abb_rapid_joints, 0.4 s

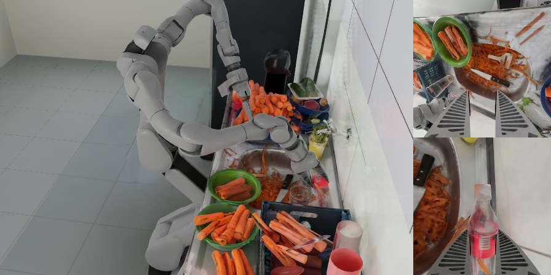R joints -21 -46 -70 -90 -8 -34 49, 484 -171 211, 55 18 -82, 83 0 56, 55. L joints -53 67 144 -148 21 2 -41, 183 45 328, 42 -40 -81, -1 89 -45, 56. Base. Camera 287 -1573 1344, -16 81 -56, 98 19 0
T_ROB_R: MoveAbsJ [-21.1,-45.6,-70.4,-89.5,-8.0,-34.3,49.4], vmax, fine, tool0;
T_ROB_R: g_MoveTo 54.8;
T_ROB_L: MoveAbsJ [-52.7,66.7,144.3,-147.9,21.1,2.4,-41.3], vmax, fine, tool0;
T_ROB_L: g_MoveTo 55.6;
Set_base [0.0,0.0,0.0];

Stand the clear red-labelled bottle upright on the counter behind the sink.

T_ROB_R: MoveAbsJ [-40.7,-49.5,-47.0,-99.5,13.7,-41.2,25.1], vmax, fine, tool0;
T_ROB_R: g_MoveTo 13.5;
T_ROB_L: g_MoveTo 56.7;
